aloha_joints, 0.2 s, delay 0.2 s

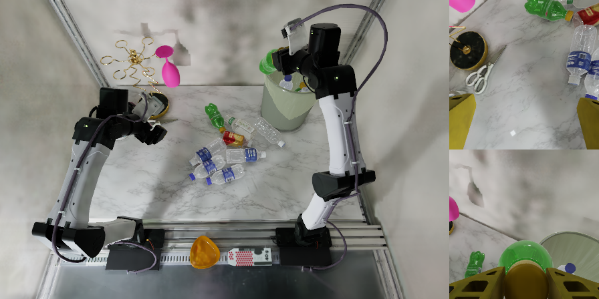R joints 13 100 133 -56 -9 -13, 453 -187 471, 86 33 -40, 41 -90 13, 29. L joints -9 71 84 -61 11 30, 312 219 312, 61 -31 -73, -62 -75 -21, 81. Camera -166 -6 965, 50 -1 -87, -1 -100 1
[-0.154, 1.244, 1.467, -1.059, 0.189, 0.526, 0.87, 0.225, 1.754, 2.323, -0.979, -0.156, -0.229, 0.31]

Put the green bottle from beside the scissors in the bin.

[-0.045, 1.144, 1.325, -0.950, 0.142, 0.398, 0.88, 0.125, 1.929, 2.542, -1.077, -0.060, -0.121, 0.23]
